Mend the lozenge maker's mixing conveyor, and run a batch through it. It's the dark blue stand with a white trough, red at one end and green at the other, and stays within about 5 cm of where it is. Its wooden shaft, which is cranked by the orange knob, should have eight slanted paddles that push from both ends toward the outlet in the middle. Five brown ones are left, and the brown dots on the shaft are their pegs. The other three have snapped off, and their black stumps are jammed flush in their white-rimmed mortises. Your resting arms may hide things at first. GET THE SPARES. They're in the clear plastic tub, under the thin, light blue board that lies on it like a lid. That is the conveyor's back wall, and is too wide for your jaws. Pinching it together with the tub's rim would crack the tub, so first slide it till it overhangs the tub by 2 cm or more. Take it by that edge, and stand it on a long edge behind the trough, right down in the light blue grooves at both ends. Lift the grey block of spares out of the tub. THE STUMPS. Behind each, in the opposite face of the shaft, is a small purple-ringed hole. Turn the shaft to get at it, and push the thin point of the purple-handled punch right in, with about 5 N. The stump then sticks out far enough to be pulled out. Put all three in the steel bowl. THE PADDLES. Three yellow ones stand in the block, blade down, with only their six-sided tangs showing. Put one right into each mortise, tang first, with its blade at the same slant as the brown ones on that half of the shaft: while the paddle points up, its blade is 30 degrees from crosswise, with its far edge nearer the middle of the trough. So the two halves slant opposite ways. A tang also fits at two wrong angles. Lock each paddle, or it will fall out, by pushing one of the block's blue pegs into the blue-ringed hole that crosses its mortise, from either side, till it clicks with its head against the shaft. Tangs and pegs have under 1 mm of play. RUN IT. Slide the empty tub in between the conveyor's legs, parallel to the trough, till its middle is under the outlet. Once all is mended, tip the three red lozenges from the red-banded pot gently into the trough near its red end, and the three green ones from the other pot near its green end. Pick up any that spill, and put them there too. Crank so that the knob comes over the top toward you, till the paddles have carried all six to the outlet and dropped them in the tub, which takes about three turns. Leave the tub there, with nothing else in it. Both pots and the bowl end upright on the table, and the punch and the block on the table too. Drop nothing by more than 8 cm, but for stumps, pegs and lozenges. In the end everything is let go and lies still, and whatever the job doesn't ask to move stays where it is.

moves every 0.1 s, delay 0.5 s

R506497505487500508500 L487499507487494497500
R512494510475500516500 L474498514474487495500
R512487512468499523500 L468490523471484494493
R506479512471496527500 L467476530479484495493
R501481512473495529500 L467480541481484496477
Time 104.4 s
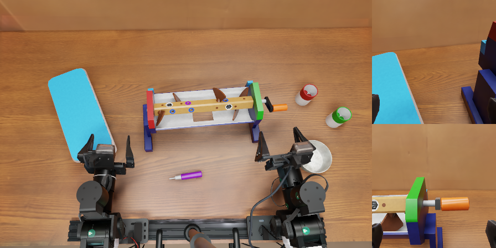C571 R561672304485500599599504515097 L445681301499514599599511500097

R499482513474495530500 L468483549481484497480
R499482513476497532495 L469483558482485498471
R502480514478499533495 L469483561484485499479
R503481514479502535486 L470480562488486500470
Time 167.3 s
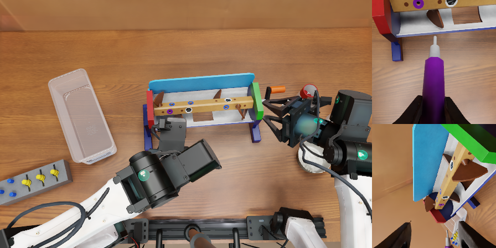C571 R552652314438554556521581445045 L491662287502587549600496503019

R511523525496500508500 L497507503499503504490
R489529520496499507500 L498506502499502504490
R476527516496499507500 L498506502499501503490
R469530512493499508500 L497505502499501503490
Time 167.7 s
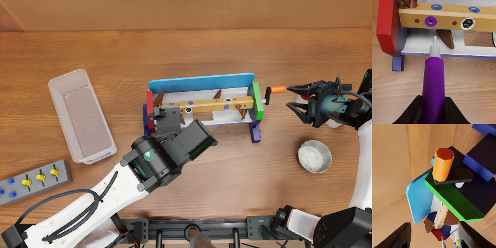C571 R569661326437557552514575435046 L489666296499586551599495511019

R480523506492501507500 L498505502499501503490
R490517500491502507500 L499504501
R497512498492502505500 L499502501
R498511498494501504500
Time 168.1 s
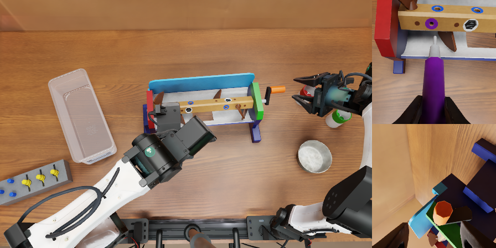C571 R572670336435555552512575435049 L489667297498587550599496510019

R498511498495501503500
R498510498495501503500
R498509498496500503500
R499505499
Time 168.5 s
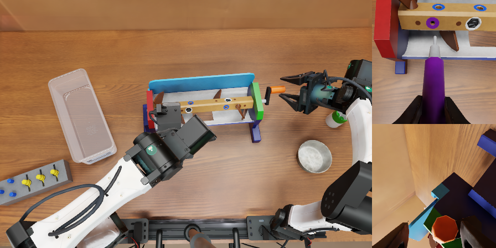C571 R568673338433554550509574433049 L489668297497587549600499508019

R499502499
hold
R499499499
hold
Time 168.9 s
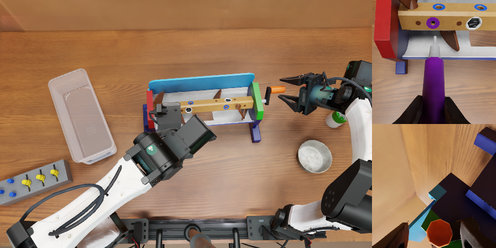C571 R568675338432555549507571430049 L489668297497587549600499508019

hold
hold
hold
hold
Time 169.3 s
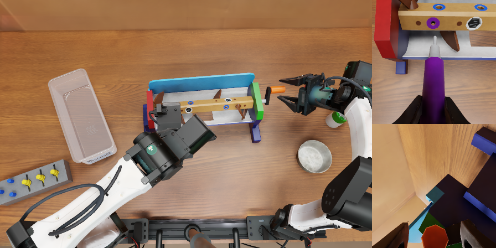C571 R568675338432555549507571430049 L489668297497587549600499508019

L500501505501499500490
L499501508
L499502510501498501490
L499502509
